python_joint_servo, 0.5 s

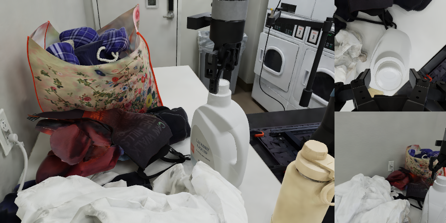R joints -188 -99 106 -97 -90 33, 439 77 296, 0 0 -100, -66 -75 0, 62. Camera 610 653 551, -6 -87 -50, -100 7 0
arm.servo_j([-3.278, -1.724, 1.844, -1.691, -1.565, 0.580])
arm.gripper.move(0.062)

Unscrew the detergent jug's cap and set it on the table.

arm.servo_j([-3.278, -1.722, 1.850, -1.698, -1.565, 0.580])
arm.gripper.move(0.022)
